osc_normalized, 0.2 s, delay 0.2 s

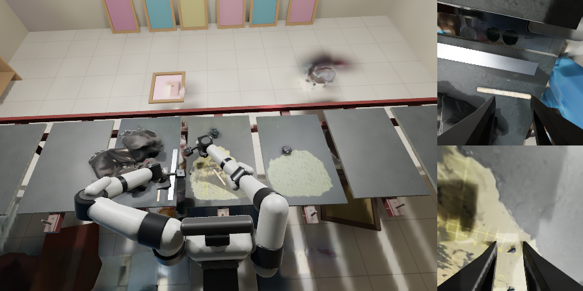R 542 77 12, 0 0 -100, 94 35 1, 29. L 322 265 102, 0 0 -100, -98 -19 0, 38. Camera -131 -14 1196, 53 1 -85, -3 -100 -2

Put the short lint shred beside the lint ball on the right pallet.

[-0.005, 0.005, -0.004, 0.000, 0.000, 0.000, 0.99, 0.000, 0.000, 0.000, 0.000, 0.000, 0.000, 0.12]
